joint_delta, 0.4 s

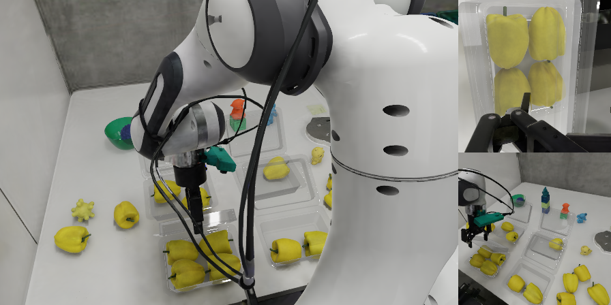R joints 14 19 5 -131 9 128 -75, 391 162 186, -41 2 -91, -91 4 41, 85. Camera -112 214 860, 73 -19 -66, -26 -97 0

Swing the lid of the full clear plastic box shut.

R534423518308506719531501
